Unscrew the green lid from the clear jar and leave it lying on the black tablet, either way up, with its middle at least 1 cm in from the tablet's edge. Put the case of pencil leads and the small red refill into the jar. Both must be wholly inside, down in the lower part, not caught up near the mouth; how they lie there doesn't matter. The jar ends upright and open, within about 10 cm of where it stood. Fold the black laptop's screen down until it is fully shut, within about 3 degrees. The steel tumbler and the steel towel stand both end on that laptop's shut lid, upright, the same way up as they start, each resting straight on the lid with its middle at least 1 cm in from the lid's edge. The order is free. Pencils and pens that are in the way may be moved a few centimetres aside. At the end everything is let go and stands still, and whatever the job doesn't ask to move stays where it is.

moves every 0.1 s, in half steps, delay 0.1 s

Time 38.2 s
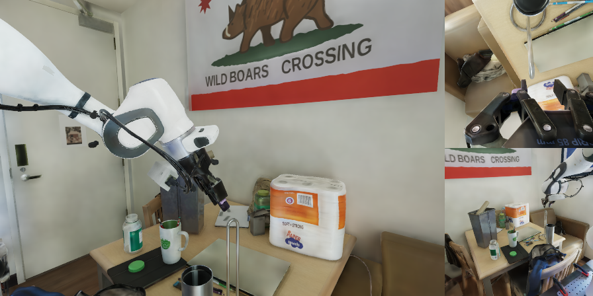C506 R499554388543587524452500587045e372466321

R504502501
R503502503
R503502503
R503500503
R503500503
R503498503
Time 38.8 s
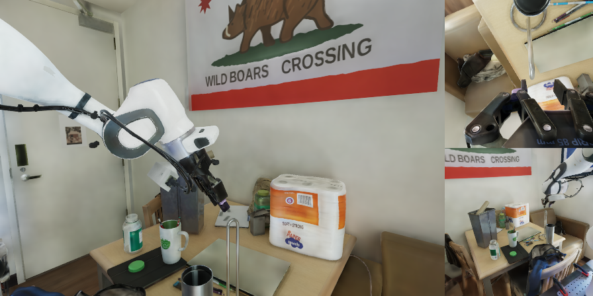C506 R499554388543587524451500587045e372466321

R504498501
R517522507502498499500
R528542511502496501500
R528548511
R532550512500494500500
R529542513502492501500
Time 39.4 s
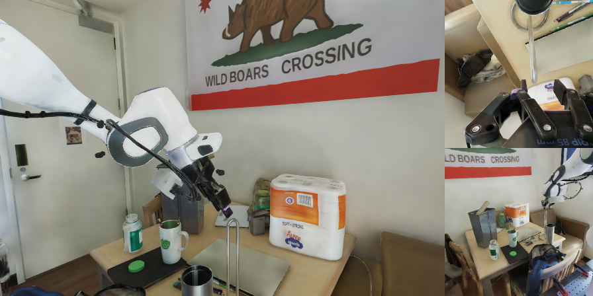C506 R502559389544587524451500587045e376467323

R528534513502492501500
R524528511502492501500
R520522510502494501500
R514516510504494501500
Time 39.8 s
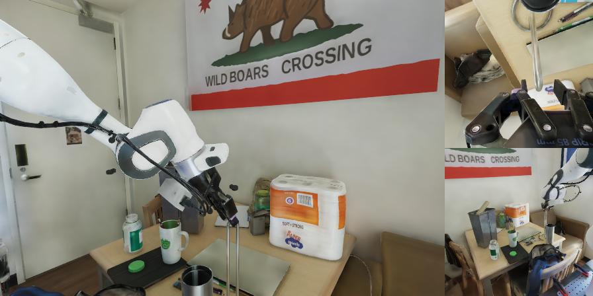C506 R505565390543587524449501586045e380470325

R512512510
R512512510
R510512509
R510512509
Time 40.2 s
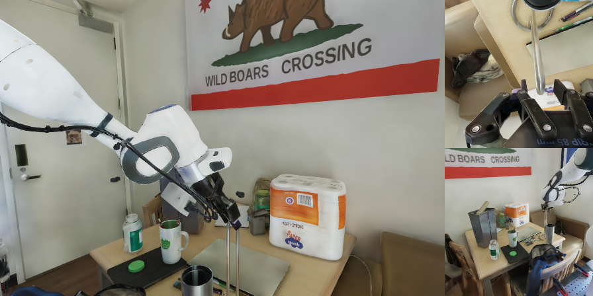C506 R507567390543587525448501586045e383471326

R510512509
R508506509
R506502508
R503500505
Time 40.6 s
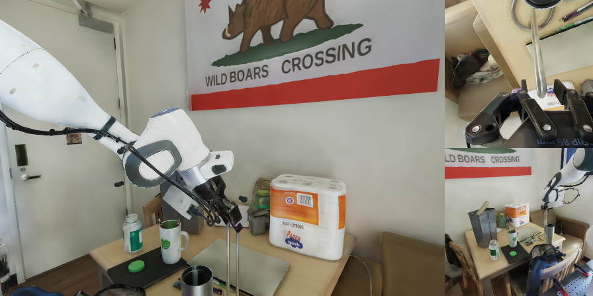C506 R508569391543587525448501585045e384472327

R503498505
R501498504
hold
hold
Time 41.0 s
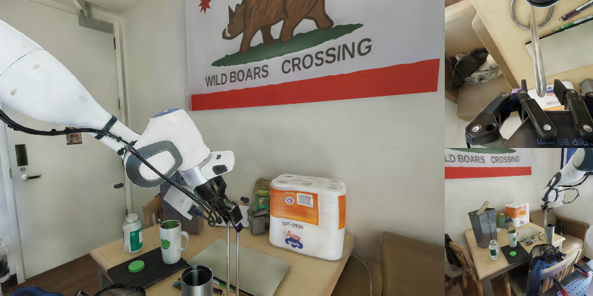C506 R508569391542587526447500585045e384472327

hold
hold
hold
hold
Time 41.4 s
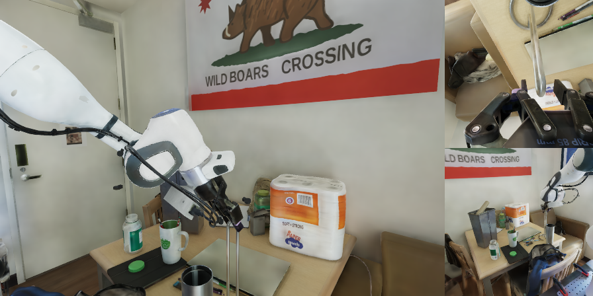C506 R508569392542587527447499585045e384472327

R500500500500500500460
R500500500500500500460
R500500500500500500460
R500500500500500500467
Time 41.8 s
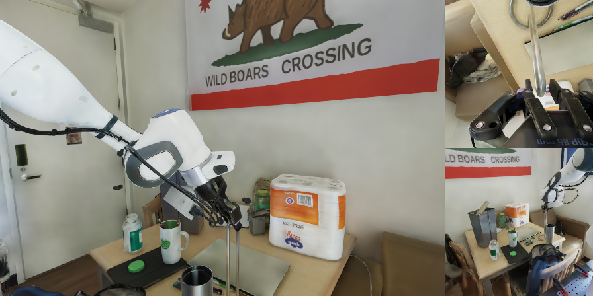C506 R508569392542587527447499585028e384472327

R500500500500500500477
R500500500500500500486
R500500500500500500490
R498500499500500500490
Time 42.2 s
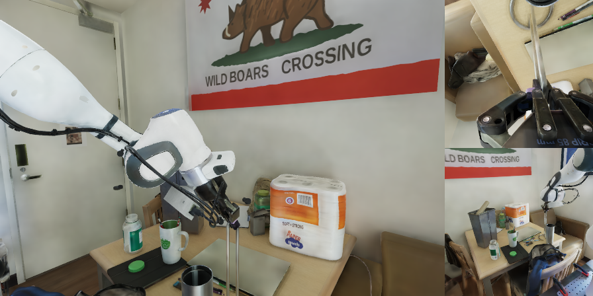C506 R508569392542587527447499585010e384472327

R498500499500500500490
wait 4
R505468504
R512434510
R528414533
R538402555
R543424573
R547452585
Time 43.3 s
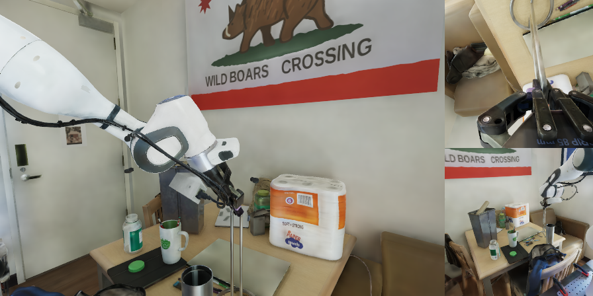C506 R511560396542586529446499584010e385473328

R553482589496504501490
R556498590496506501490
R561502589494506500490
R562498586494506500490
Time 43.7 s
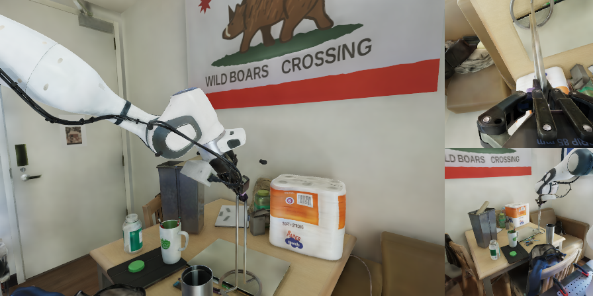C506 R516556409541586530445497583010e390477333

R564494586494506498490
R566490587494506498490
R564490584494506498490
R564492584495508496490
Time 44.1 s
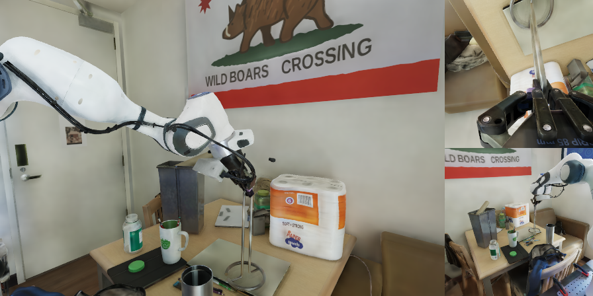C506 R522557422540587530445496583010e398486340

R563494582493508496490
R559498574493508496490
R552496562493508496490
R544506542493508494490
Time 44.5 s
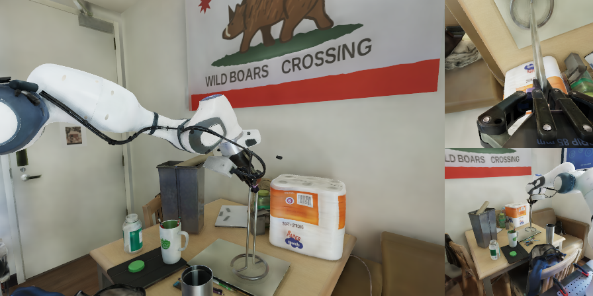C506 R528558434539587530445496583010e404498347

R534514527493508494490
R525516514492508493490
R519514508492508493490
R513504504492506493490
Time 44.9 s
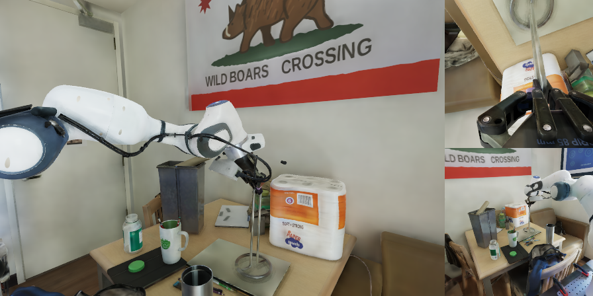C506 R532562439539587531445495583010e408508351

R508500500493506496490
R507500498493506496490
R505498497493506496490
R505500497493506496490
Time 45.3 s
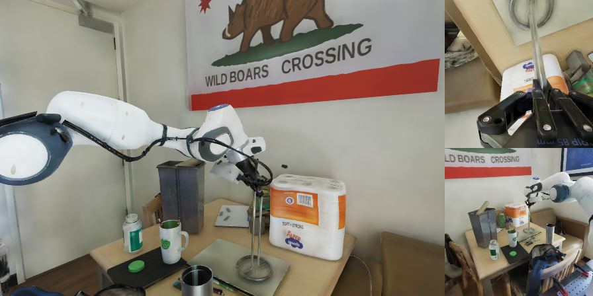C506 R533564440539587531445496583010e409510352

R505502497493506496490
R505504497493506496490
R505506497493506496490
R506506495493506496490
R506506495493506496490
R506506495493506496490
R506506495493506496490
R506506495493506496490
R506506495493506496490
R503506497495506496490
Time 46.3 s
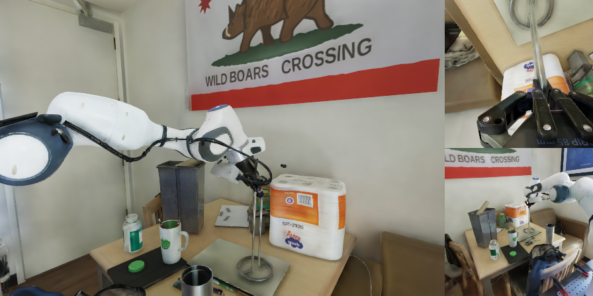C506 R533564440541587529446497584010e409511352

R501504496
R501504496
R502504494
R502504494
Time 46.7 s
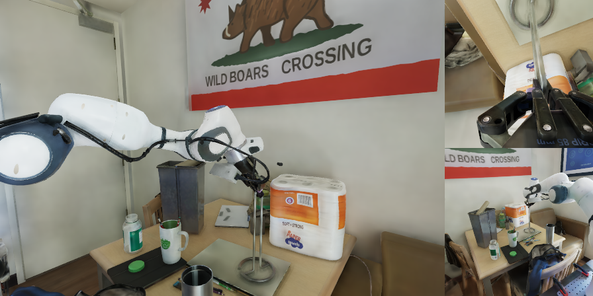C506 R533564440542586527447499585010e409511353

R501504496
R499504498
R499504498
R499504498
R499504498500498500534
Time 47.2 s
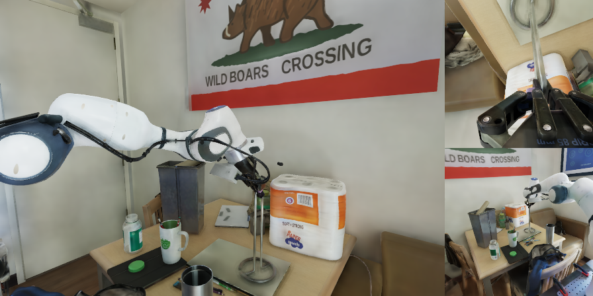C506 R534564439543586527448499585010e409511353

R499504498500498500534
R499502498500498500533
R498496501500498500523
R497488503502498501514
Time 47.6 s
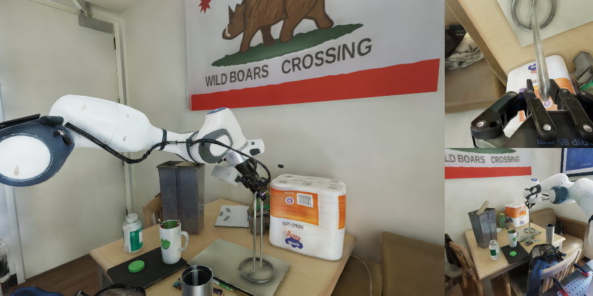C506 R534566439542587526448500585034e409512353

R496488505502498501505
R496488505
R497488503
R497490503
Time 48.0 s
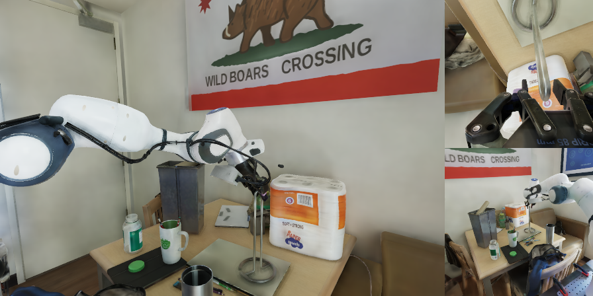C506 R534566439542587526448500585043e409511353

R497494503
R497498503
R498502501
hold
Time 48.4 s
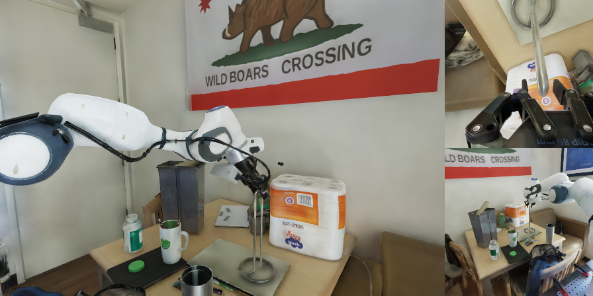C506 R534564439543587527447500585043e409511353

R479466487
R459428475
R438422456
R420432440499498504500
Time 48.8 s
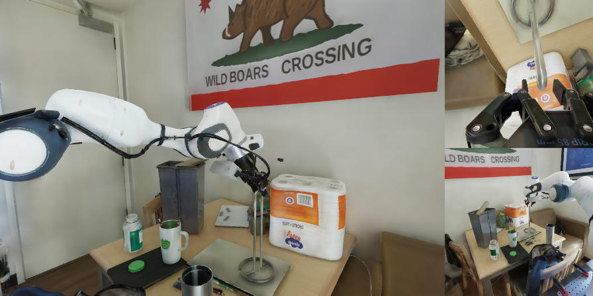C506 R533560438543586527447500585043e407507351

R412454432497496503500
R409494427497494503492
R409524420497494503492
R412544419498492506495
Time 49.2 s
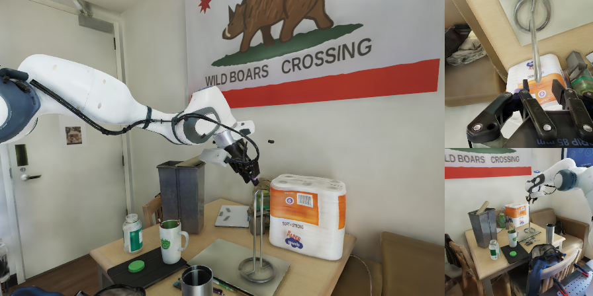C506 R524551431542587527445501584038e400492346

R414552418499492504500
R414550418501492504500
R416546418501494502500
R416542418501494502500
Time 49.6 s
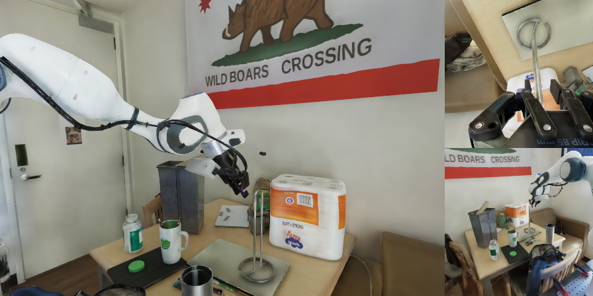C506 R514559422539588527441501581035e393482339

R418538419501494502500
R421536422501494502500
R423534422501494502500
R425534423502494501500
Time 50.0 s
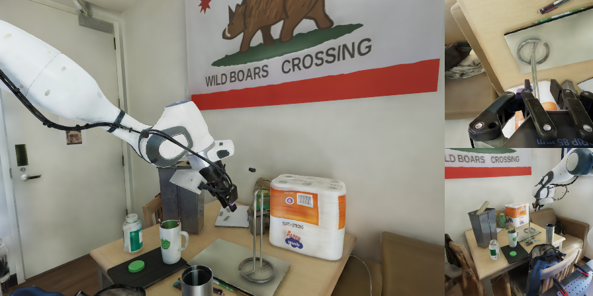C506 R504566412536589527438501578035e386475333

R427534424502494501500
R429534424502494501500
R429534424502494501500
R433532425
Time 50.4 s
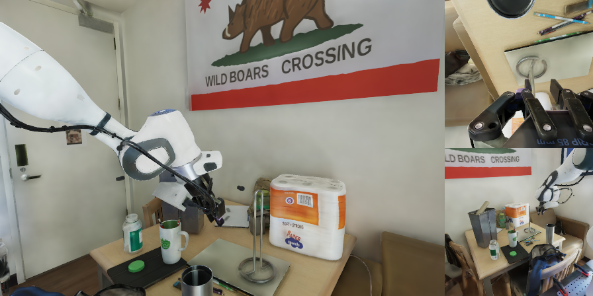C506 R494572402533590528434500575035e381471328

R433530425502496499500
R433530425502496499500
R438526429502496499500
R454514446
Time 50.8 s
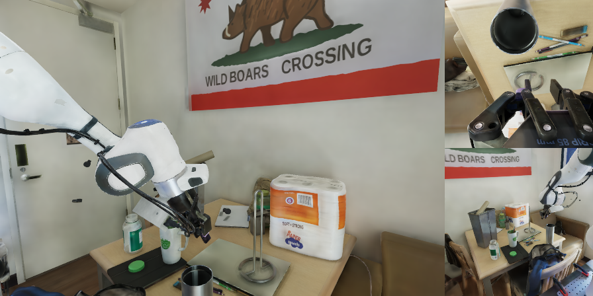C506 R484579392530591529431499572035e376468324

R464510454501498496500
R470506462
R475506465503500497500
R479504466
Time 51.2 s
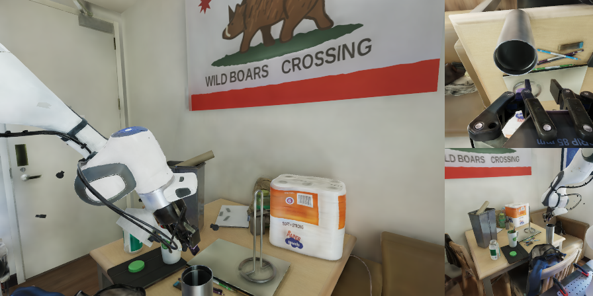C506 R478583386529591529429500570035e372466322

R484500470503500497500
R489496476
R492494479
R493494481
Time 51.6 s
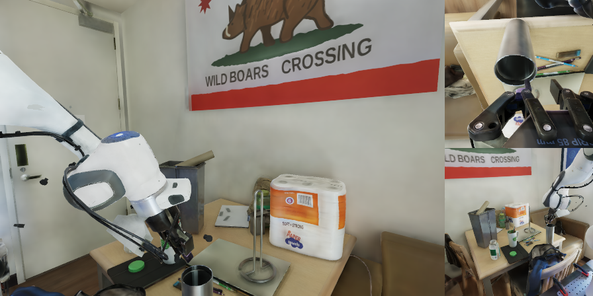C506 R475585382527591530428499569035e370465321

R493496481
R495496482501502496500
R498492485
R503490489
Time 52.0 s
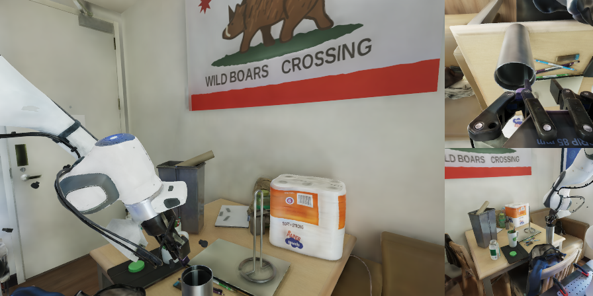C506 R473586380527592530427499568035e369465321

R507486492503504497500
R508486494503504497500
R508486494503506497500
R508488494503506497500
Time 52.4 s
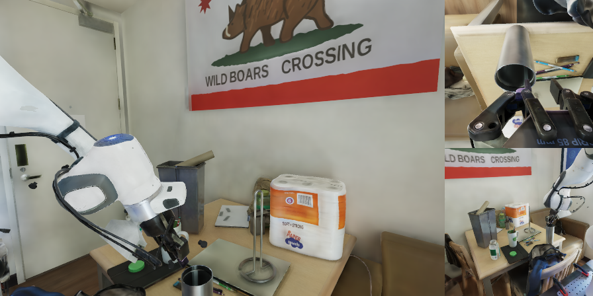C506 R472586380527592530427500568035e369465320

R506490495503504497500
R503492497
hold
hold
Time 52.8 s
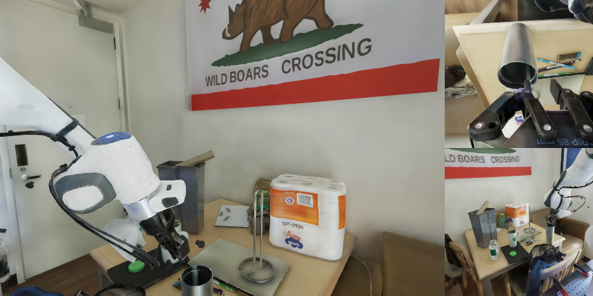C506 R473585379529591530428499570035e368465320

hold
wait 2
R512526510
R518544518
R521550521
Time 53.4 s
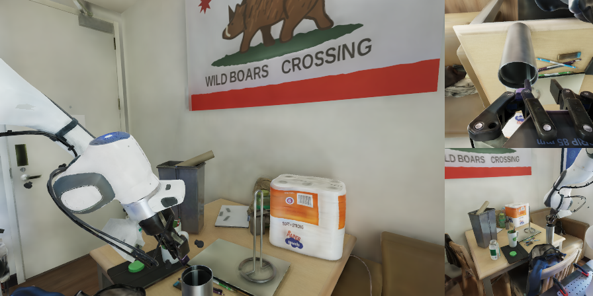C506 R473585379529591531428500570035e368465320

R524556524
R528552525
R532546526
R532540526
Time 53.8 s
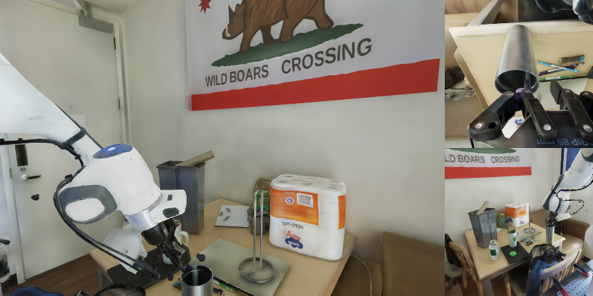C506 R474592380529591530428500570035e373467323

R529532523
R527528523
R525526522
R525526520
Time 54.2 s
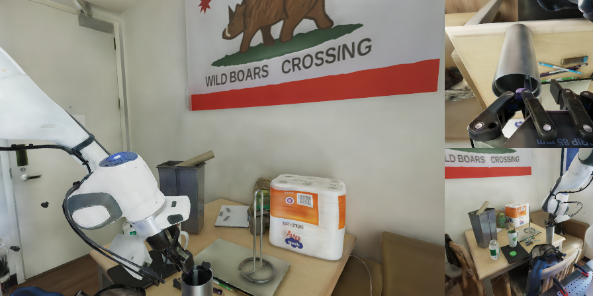C506 R475596382529591530428500570035e377468325

R523526520
R524526518
R522522517
R521516515
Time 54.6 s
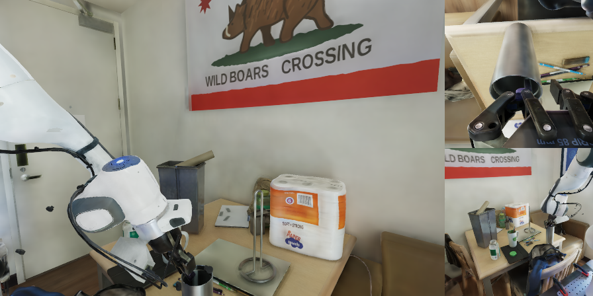C506 R476598383529591530428500570035e379469326

R519512514
R519510512
R517508512
R517510512
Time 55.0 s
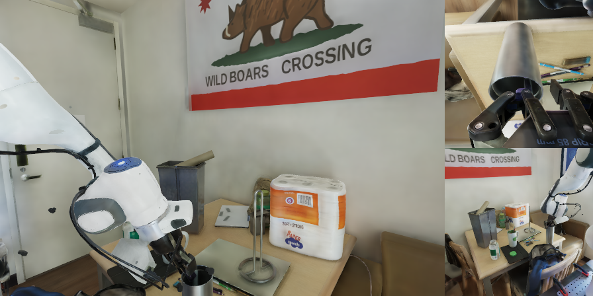C506 R476598383529591530428500570035e380470326

R515510511
R510508507
R507506504
hold
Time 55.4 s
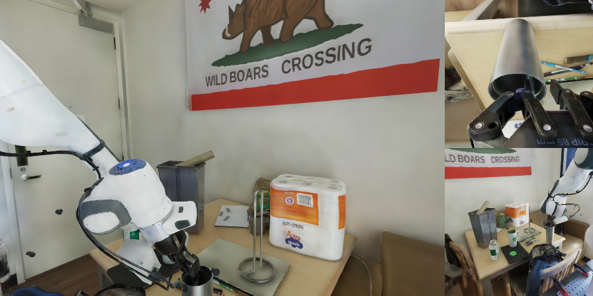C506 R478600385529591530428500570035e382471327

hold
R496496499
R496496499
R496496499
R496496499
R496496499
R496496499
R496496499
R496496499
R496496499
R494498498
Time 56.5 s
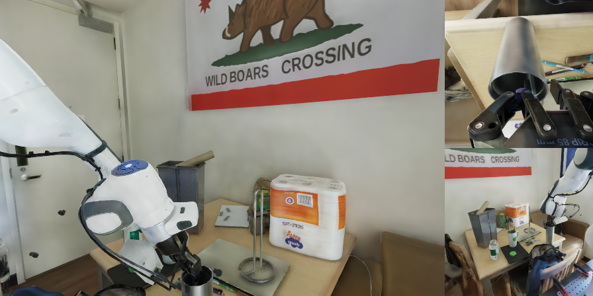C506 R479600385529591531428500570035e383471327

R494500498
R494500498
R494502498
R494502498
R494502498500500500464
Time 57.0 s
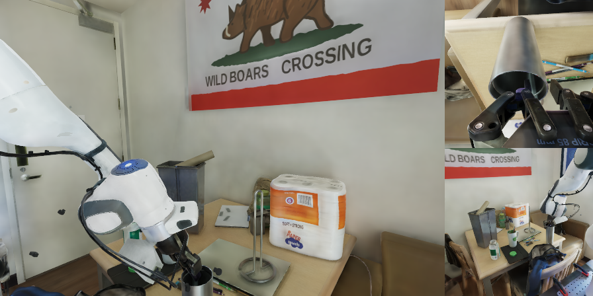C506 R479600385529591531428500570035e382471327

R494500498500500500464
R496500499500500500468
R500498500500500500477
R502498499500502500487
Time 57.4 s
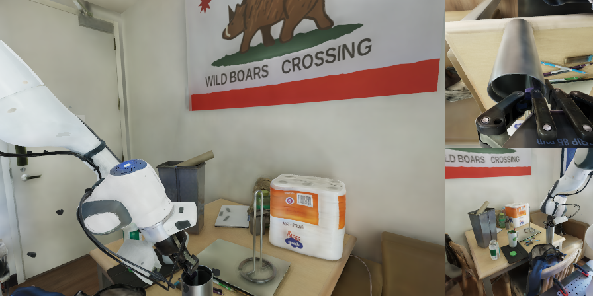C506 R478600385529591531428500569010e382471327

R502500501500502500492
R502498501500502500492
R502498501500502500492
R502498501
R502498501
hold
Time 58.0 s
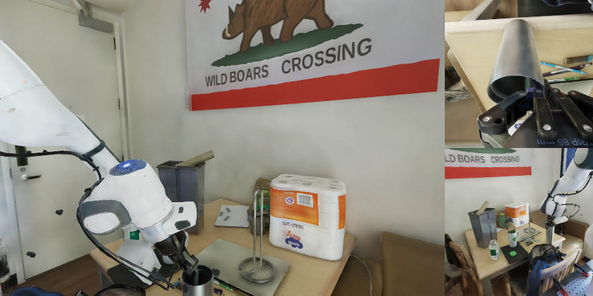C506 R478600385529591530428500570008e382471327

hold
R505462504
R507426506
R514406538
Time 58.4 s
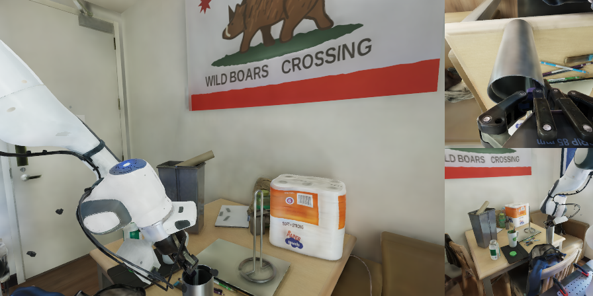C506 R478599385529591530429500570008e381471327

R520396567
R523424590
R526458600
R530488601
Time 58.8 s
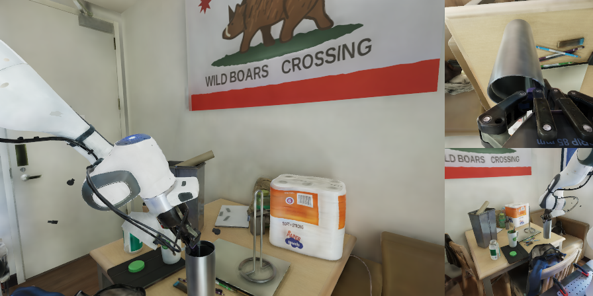C506 R480585393530590531429499570008e376468326

R531506570
R539514572
R541516577
R546512591
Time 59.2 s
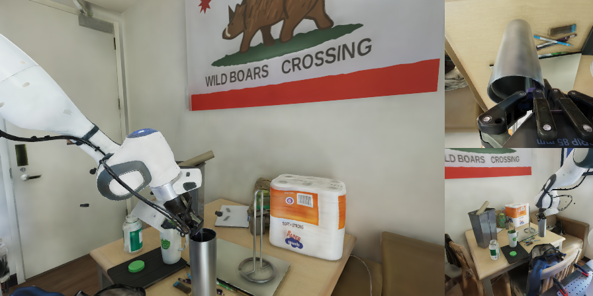C506 R480583405530590531429499570008e378470330

R538510574
R538510581
R542512584
R544512595
